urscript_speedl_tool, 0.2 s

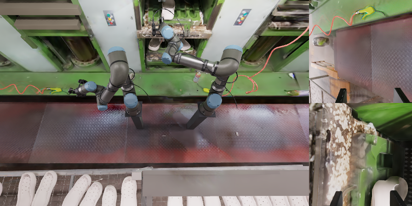R 49 879 1069, -15 49 86, -7 -87 49, 61. L -726 1182 575, -77 63 9, 63 78 -2, 61. Camera 1663, 0 92 38, 100 0 0

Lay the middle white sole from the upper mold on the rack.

speedl(in_tool([-0.247, 0.146, 0.155, -0.15, -0.67, 0.31]), a=5) # right
rq_move(75) # right
speedl(in_tool([0.000, 0.000, 0.000, 0.00, 0.00, 0.00]), a=5) # left
rq_move(75) # left
